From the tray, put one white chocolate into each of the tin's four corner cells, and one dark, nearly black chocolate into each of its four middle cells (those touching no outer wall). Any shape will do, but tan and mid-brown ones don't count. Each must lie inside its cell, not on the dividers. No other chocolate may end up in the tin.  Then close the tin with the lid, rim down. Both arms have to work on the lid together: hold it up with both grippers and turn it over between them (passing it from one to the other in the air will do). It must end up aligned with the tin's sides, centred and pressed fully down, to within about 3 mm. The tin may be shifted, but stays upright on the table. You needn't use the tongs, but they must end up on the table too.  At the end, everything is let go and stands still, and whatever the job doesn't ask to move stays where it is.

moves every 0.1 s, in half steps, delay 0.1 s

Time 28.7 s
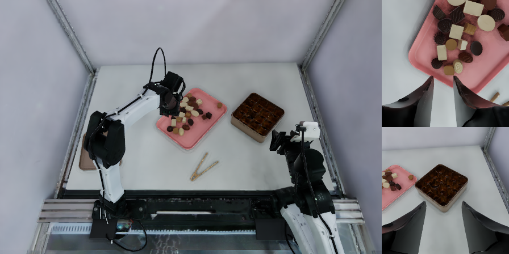C560 R574677349503510599600505496054 L473713392506590543599499488030

L504504502
L504504502
L504504502
L504504502
L504504502
L504504502
L504504502
L504504502
L504504502
L502504503
L501504502
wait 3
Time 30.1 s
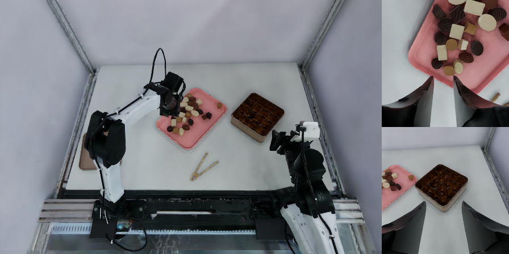C560 R574677349503510599600505496054 L473714392506590543599500488030

hold
hold
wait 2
L500510500503500501500
L498522501506500501500
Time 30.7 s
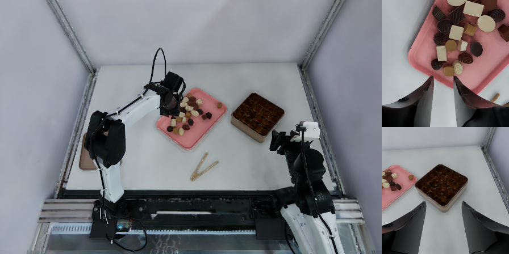C560 R574677349503510599600505496054 L473714392506590543599499488030

L497544502512498499500
L493558507519498499500
L496554515522498497500
L502536525526498495500
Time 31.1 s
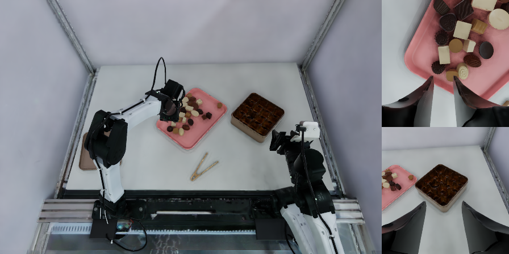C560 R574677349503510599600505496054 L471724390504590543599501488030

L512514536526500492500
L513510537523500495500
L510514529515500497500
L507522524509500499500
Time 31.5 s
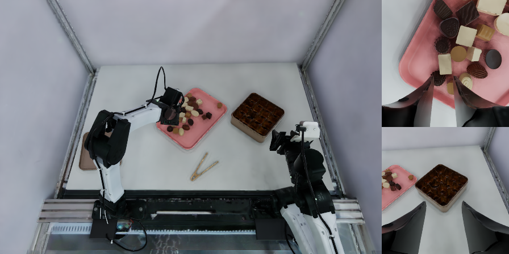C560 R574677349503510599600505496054 L472729393506586551599499489030

L503532515
L499534510
L497522507
L499510506
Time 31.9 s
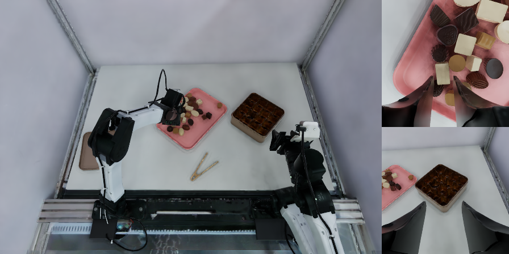C560 R574677349503510599600505496054 L473734395507585552599499489030

L499502506
hold
hold
hold
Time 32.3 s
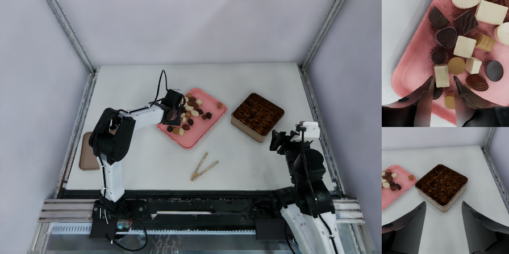C560 R574677349503510599600505496054 L473734395507585553599499489030

L497502499501500502470
L499502498501500502470
L499504498501500502480
L498502497498500501480
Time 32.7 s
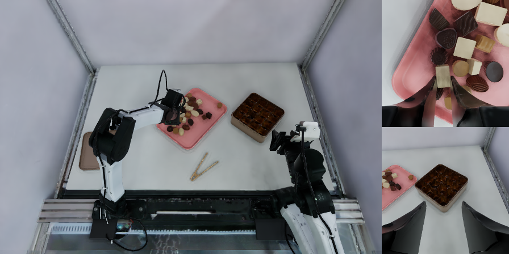C560 R574677349503510599600505496054 L473734396507584554599499489021

L496502498498500501480
L496502498
L498502497
L499502496
L499502496
L498502497
L498502497
L498502497
L499502496
L498502497
L498502497
L498504497
L499502496
L498502497
L498502497
L498502497
L499502496
L499502496
L498502497
L498502497
hold
L499502496
L498502497
L498502497
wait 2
L502490499502500499490
L501478502505500497490
L503444505513500494490
L505412511519500490490
L528380520528504484490
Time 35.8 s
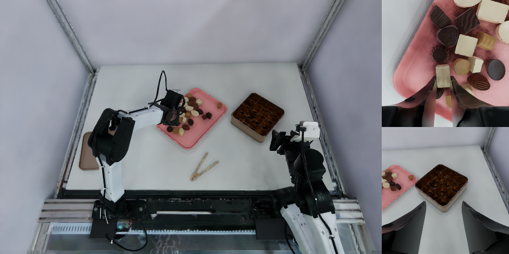C560 R574677349503510599600505496054 L472734394506585553599500488021

L553348537539508479490
L598352539541518478490
L634366536537526480490
L667380535534534482490
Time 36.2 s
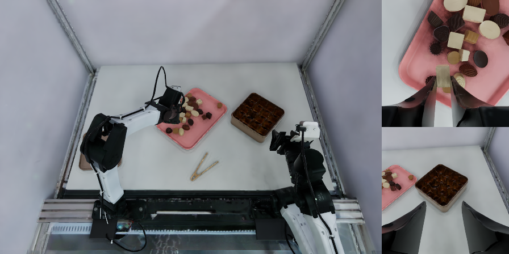C560 R574677349503510599600505496054 L477723393512581558599498483021

L681392531532536483490
L685416529527538487490
L680436522523538492490
L681446519522540490490
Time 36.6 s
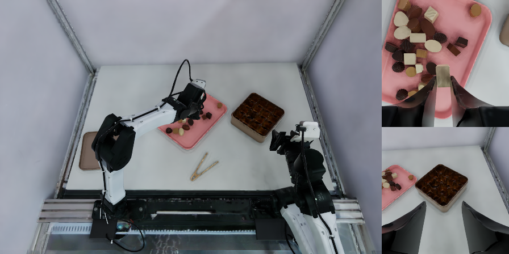C560 R574677349503510599600505496054 L502713394527574562593496464021

L682448518524540489490
L673454515522540486490
L665460513522538486490
L640464513519532485490
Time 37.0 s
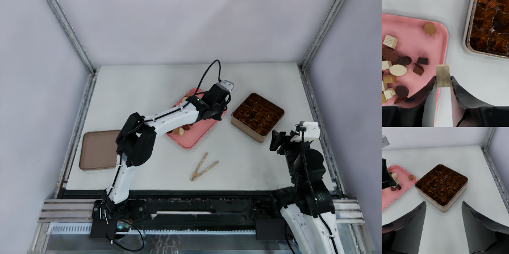C560 R574677349503510599600505496054 L526713393538571559584500446021

L623466515516528485490
L596460515515522483490
L578454516514516481490
L556450516512510482490
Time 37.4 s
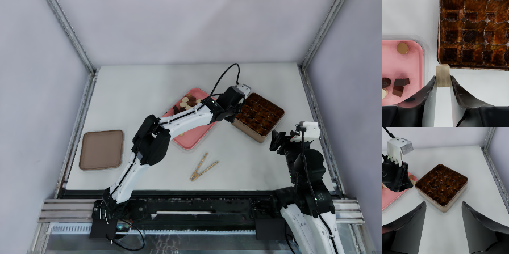C560 R574677349503510599600505496054 L540716393544570556577502436021

L546444515512508482490
L543442515511506481490
L540444514511506481490
L540444514511504481490
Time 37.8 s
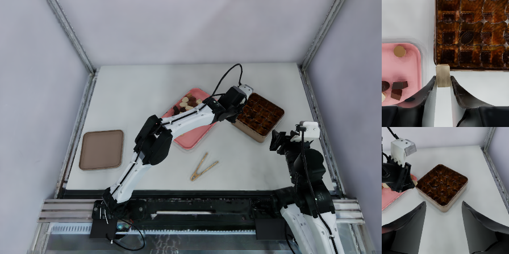C560 R574677349503510599600505496054 L541717393545571555575503434021

L542442516511504481490
L538448513511504481490
L528462510509502484490
L516482506505502489490
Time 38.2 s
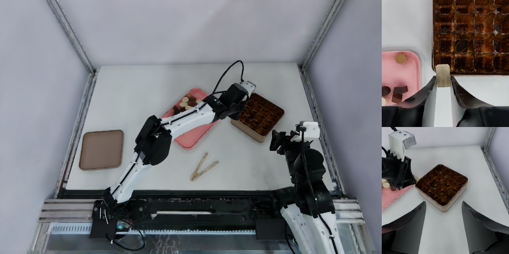C560 R574677349503510599600505496054 L545711394549566556574501433021

L508490504
L502496503
hold
L497500502
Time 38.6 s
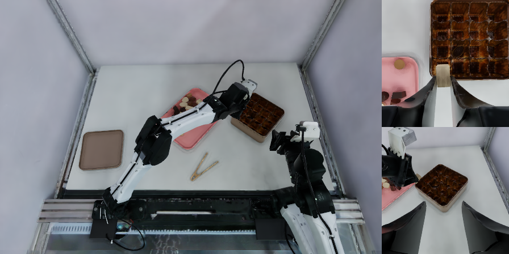C560 R574677349503510599600505496054 L547710395552563557574500433021

L494502502
L494502499
L494502499
L496502498
L496504498
L496502498
L496502498
hold
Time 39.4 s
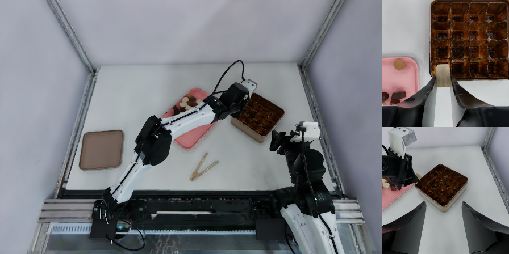C560 R574677349503510599600505496054 L547710395552563557574500433021

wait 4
L503508505
L506522508
L507538514
L512552518
L511564517
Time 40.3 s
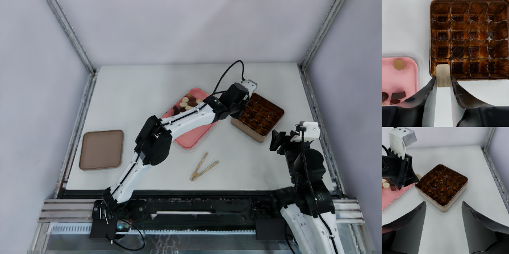C560 R574677349503510599600505496054 L547710395553563557574500433021

L509576513
L503572512
L502562511
L503546512
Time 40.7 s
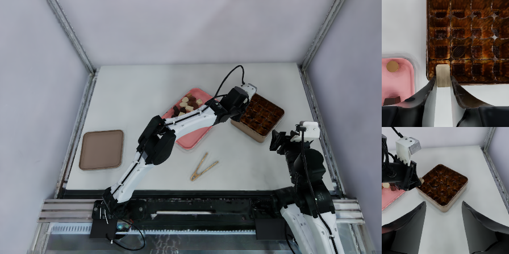C560 R574677349503510599600505496054 L548717395552564557574500432021

L503534512
L503530512
L502528511
L499530510
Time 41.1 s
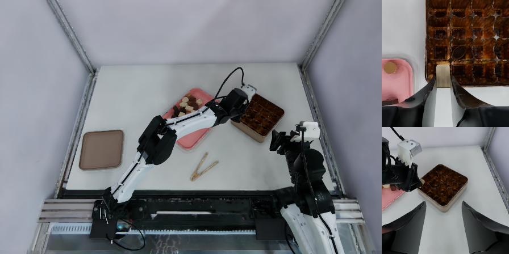C560 R574677349503510599600505496054 L549718396553563557574499432021

L498530508
L497520507499500503514
L497506507501498502505
L499494506
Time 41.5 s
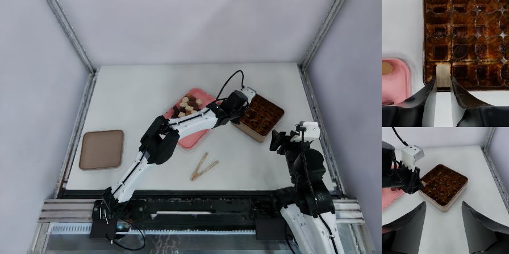C560 R574677349503510599600505496054 L549723396552564556573499432025

L498492504
L498492504
L499492503
L499492503
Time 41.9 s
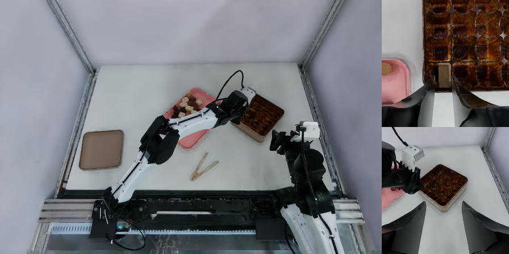C560 R574677349503510599600505496054 L549723396553564556573499432026

L499480503502500499500
L499468503503500498500
L501442504507500493500
L499416506509500489500
L483408514509504489514
L465398523509508489514
L432406538506516491511
L407424547502524496500
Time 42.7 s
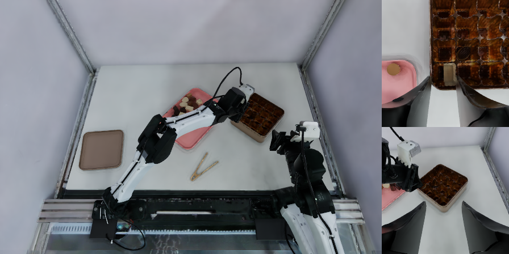C560 R574677349503510599600505496054 L546718399554562557573500431039

L383448556500534500500
L373466555497540502500
L372480546494546506500
L376484537493550507500
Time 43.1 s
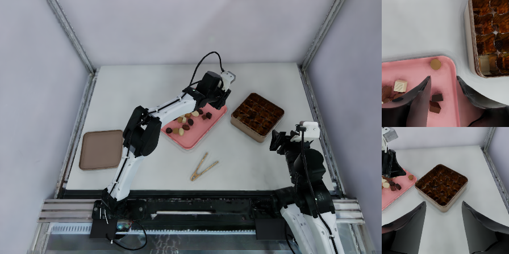C560 R574677349503510599600505496054 L526714413557563553567501426039

L392486521492552506500
L409482515493550504500
L435480510496546501500
L451494502494542502500
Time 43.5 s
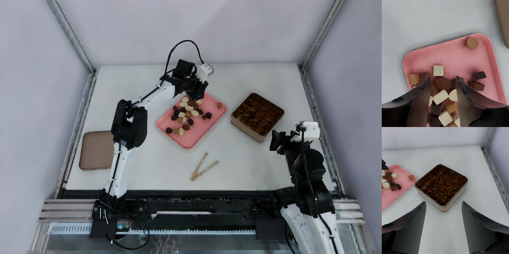C560 R574677349503510599600505496054 L505713423562566543555502417039

L470518487488534503500
L480530477483528504500
L495526470484522501500
L505512471487516499500
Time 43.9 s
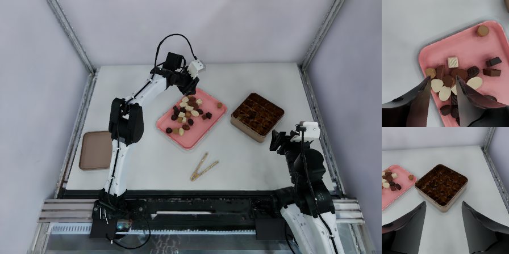C560 R574677349503510599600505496054 L497713426565568536545504411039

L510502472491512497500
L512498478492510496500
L512498478492508496500
L512498478491508494500
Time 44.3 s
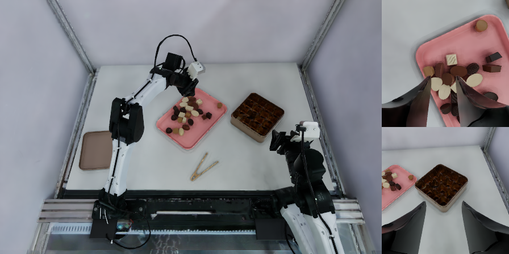C560 R574677349503510599600505496054 L497715425565569533542503410039

L509498482492506496500
L507496486493506497500
L506496491
L505496497
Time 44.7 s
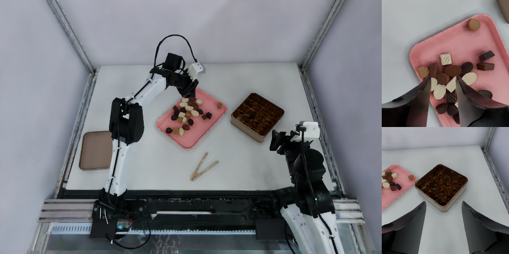C560 R574677349503510599600505496054 L498714423567568528540499408039

L502504499
L502510499
L500508500
L501508502
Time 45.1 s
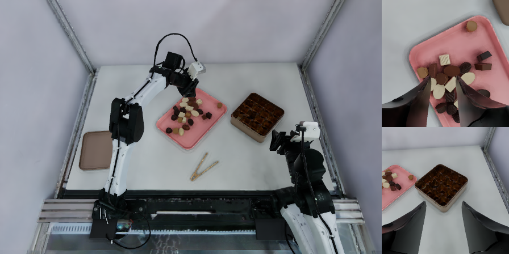C560 R574677349503510599600505496054 L498713423568568528539498408039

L501504502
hold
L499496503
L499496503
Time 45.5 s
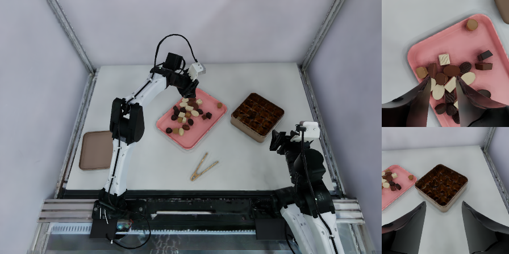C560 R574677349503510599600505496054 L498715423568569527539498408039

L499496503
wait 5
L504510502
L509520503
L522544507
L532566515
L537572516
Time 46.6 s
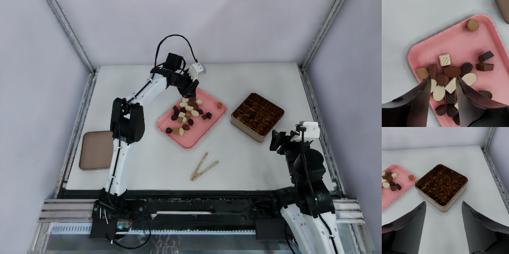C560 R574677349503510599600505496054 L499716423568568527539498408039

L539568515
L533546517
L527526523508496497500
L524516525508494494500
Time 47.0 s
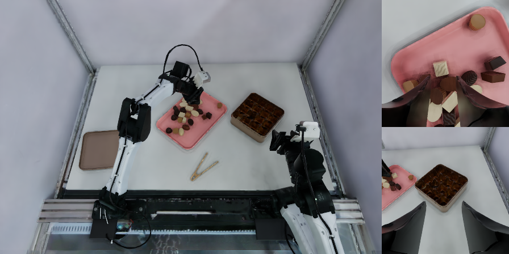C560 R574677349503510599600505496054 L503729423567570524537496407039

L524520525507494496500
L522524519505494497500
L523526516503494498500
L517516511
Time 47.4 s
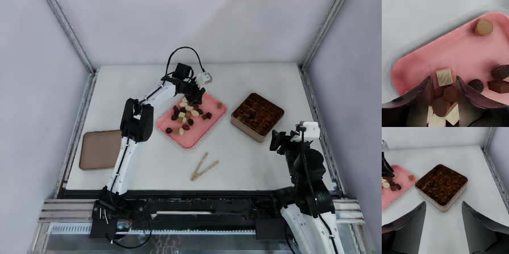C560 R574677349503510599600505496054 L505732425567569526537498407039

L512506511
L508496512503496498500
L506494513503496498500
L505496511
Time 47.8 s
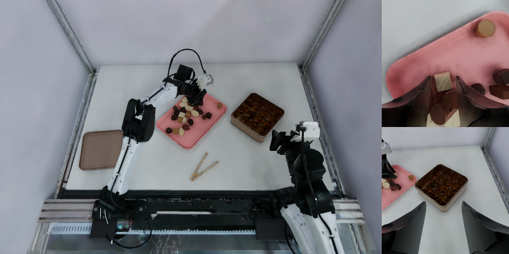C560 R574677349503510599600505496054 L507734426567569526537498407039

L504500507
L502506503
L502504503
L501502502
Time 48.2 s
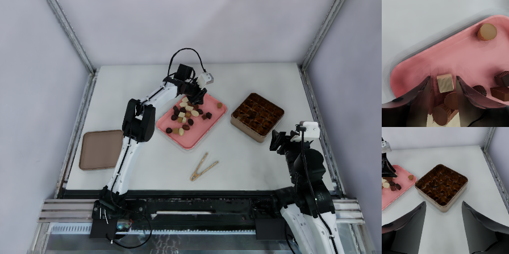C560 R574677349503510599600505496054 L507733427567569527539499408039

L502502499
hold
L502502499500500500461
L501502497500500500461
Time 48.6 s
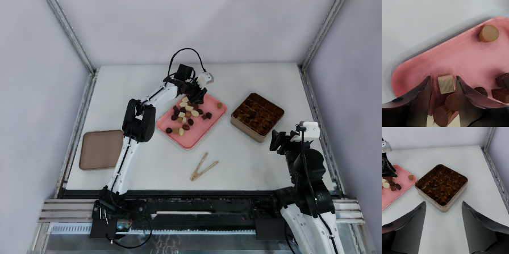C560 R574677349503510599600505496054 L507733427568568528539499408033

L499502498498500501474
L498504494498500501478
L498504494498500501478
L497504495498500501478
L498504497
L498504497
L498504497
L498504497
L498504497
L498504497
L497504495
L497504495
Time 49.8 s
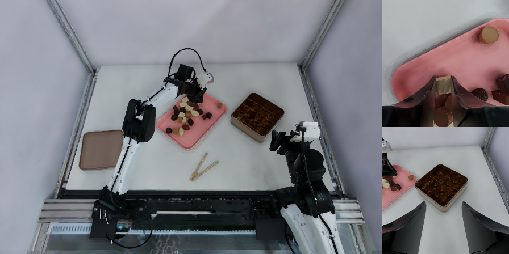C560 R574677349503510599600505496054 L508733428568568529539500408023

L498492497500500500490
L498478497
L500446500505500497490
L501414502513500494490
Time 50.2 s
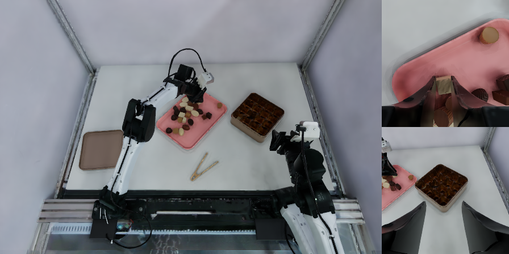C560 R574677349503510599600505496054 L508733428568567529539500408023

L514384496516498492490
L529354490521496488490
L564344474523490485490
L591352452522484483490
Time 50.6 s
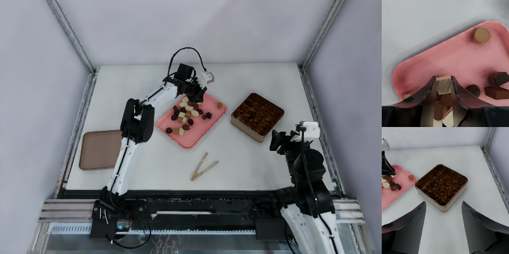C560 R574677349503510599600505496054 L509728425567567530540501409023

L616372433519478482490
L629388424517474482490
L631398425517470482490
L624398430516464480490
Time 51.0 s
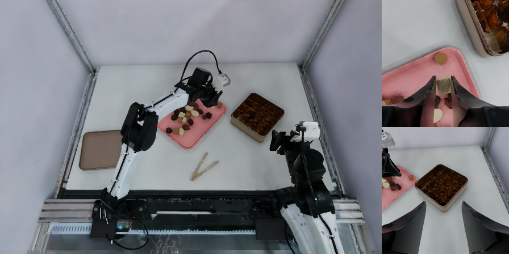C560 R574677349503510599600505496054 L526718410567565536545502411023

L618398436516460480490
L615398438516458477490
L617404437515458476490
L622406441517460475490
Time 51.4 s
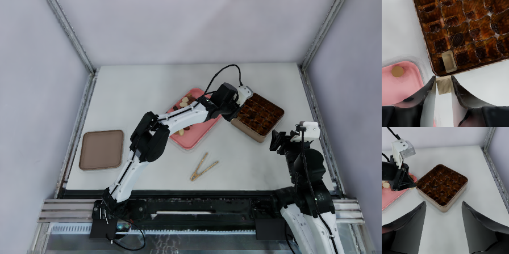C560 R574677349503510599600505496054 L545717392563565543555503416023

L618420450516460473490
L606456456512462478490
L576494466506466487490
L558508476502468492490
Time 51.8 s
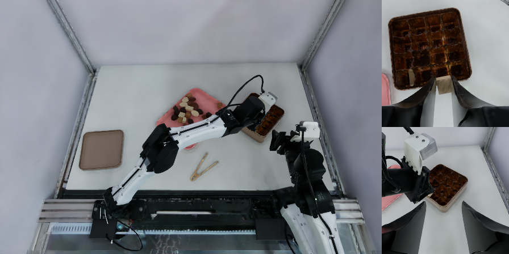C560 R574677349503510599600505496054 L566708378564555554564502423023

L537498490503474493490
L525480505504476492490
L510468515506482491490
L505464518506486491490
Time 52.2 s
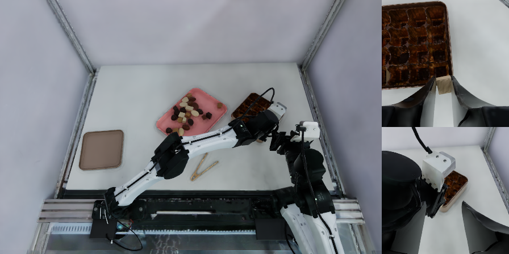C560 R574677349503510599600505496054 L572713372559556559570501429023

L501468519506490494490
L502470518506492494490
L502470518506492494490
L505468518506494494490
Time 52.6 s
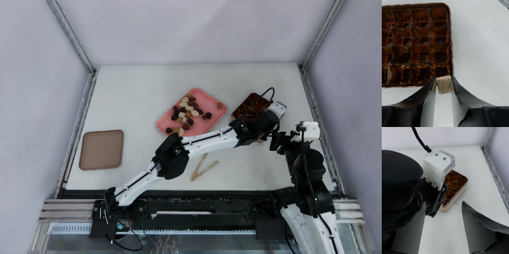C560 R574677349503510599600505496054 L572712373557555560572501431023

L504472514506494494490
L504484509504496495490
L499498506
hold
